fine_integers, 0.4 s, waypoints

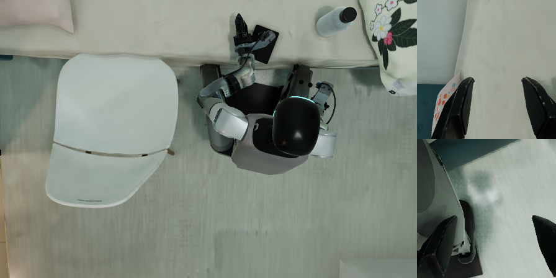R 145 -217 270, 43 -11 -90, -22 -98 2, 78. L 338 168 528, 92 32 -23, -12 -33 -94, 48. Camera 95 219 1898, -14 -3 -99, 22 -97 -1
14549,-21669,26968,29829,-3196,6872,7800,33771,16834,52840,-17201,8984,-10517,4837

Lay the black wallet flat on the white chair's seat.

14551,-21677,26969,29828,-3203,6872,7800,23263,10108,52329,-12901,13695,-13443,4804
